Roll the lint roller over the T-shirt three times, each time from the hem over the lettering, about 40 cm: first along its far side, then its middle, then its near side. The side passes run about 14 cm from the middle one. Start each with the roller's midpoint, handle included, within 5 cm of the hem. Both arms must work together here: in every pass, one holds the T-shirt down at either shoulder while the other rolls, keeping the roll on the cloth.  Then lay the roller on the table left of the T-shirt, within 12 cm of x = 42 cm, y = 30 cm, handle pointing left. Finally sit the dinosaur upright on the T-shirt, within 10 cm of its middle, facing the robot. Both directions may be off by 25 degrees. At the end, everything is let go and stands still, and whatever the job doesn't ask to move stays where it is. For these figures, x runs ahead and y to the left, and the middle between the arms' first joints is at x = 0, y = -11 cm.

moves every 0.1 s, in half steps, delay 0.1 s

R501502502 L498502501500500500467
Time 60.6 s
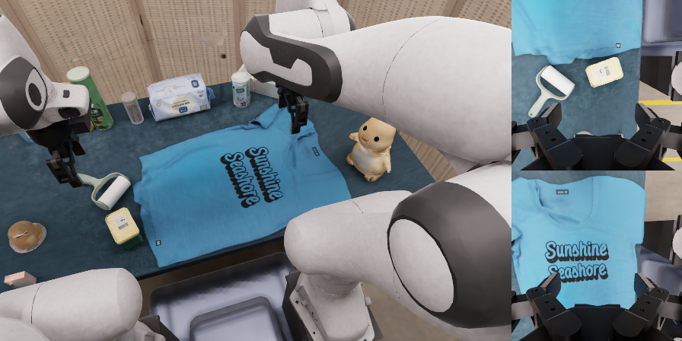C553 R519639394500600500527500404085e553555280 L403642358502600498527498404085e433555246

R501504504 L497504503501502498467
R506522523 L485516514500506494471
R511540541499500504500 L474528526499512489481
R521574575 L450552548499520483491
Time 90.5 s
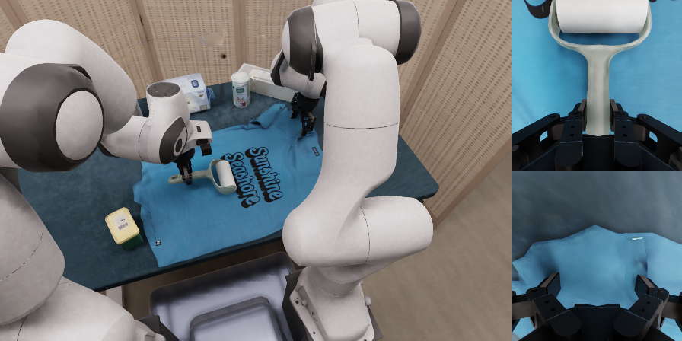C553 R537714459483598494529499404085e538574376 L451698394499600502529502404024e434555312

R499526502 L635524557494496505490
R499526502 L635524557494496505490
R499526502 L637526559494496505490
R499526502 L635526559494496505490
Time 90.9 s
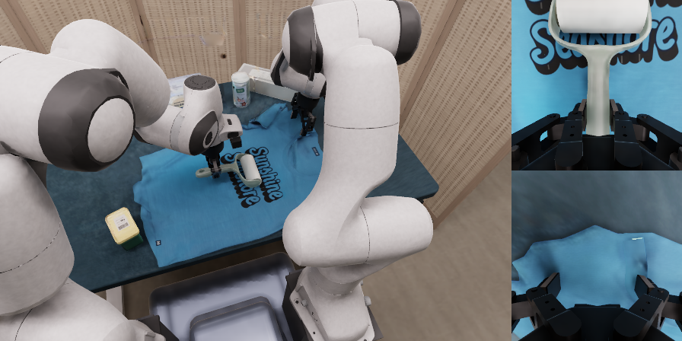C553 R537714459483598494529499404085e538574376 L470698400499600501529502404024e441558318

R499526502 L635528559494496505490
R499526502 L618526552494496505490
R499526502 L605524548496496505490
R499526502 L573502536496496505490
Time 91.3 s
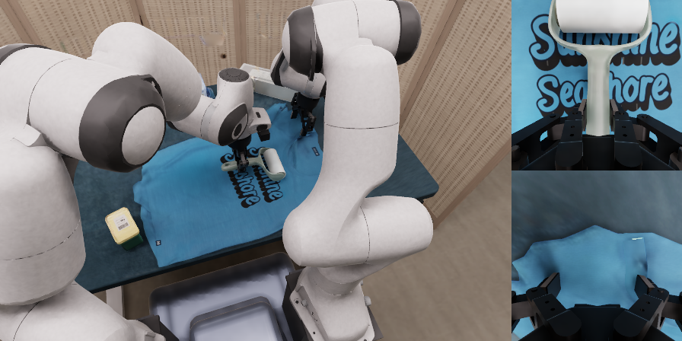C553 R537714459483598494529499404085e538574376 L489699406500600501529501404024e447563322

R499526502 L546482528496496505490
R499526502 L517454513496496507490
R499526502 L499432504496496507490
R499526502 L462430474495496509490
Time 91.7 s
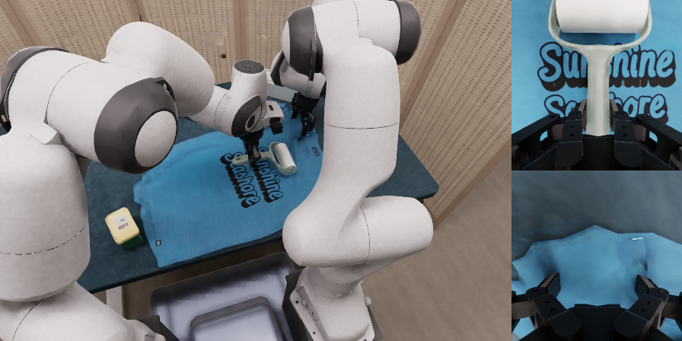C553 R537714459483598494529499404085e538574376 L495695409499600500529500404024e449565323

R499526502 L429434450497496512490
R499526502 L387456416496496513490
R499526502 L356474388495498515490
R499526502 L337486368495498515490
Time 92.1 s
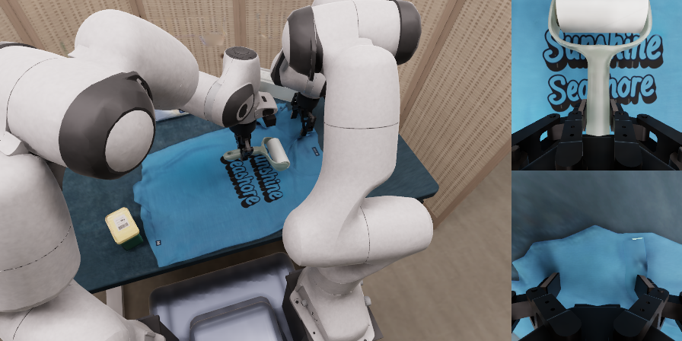C553 R537714459483598494529499404085e538574376 L487686405496600499530500405024e444559316

R499526502 L328488361495500515490
R499526502 L331486360498500514490
R499526502 L336486364500502513490
R499526502 L339484367501502511490
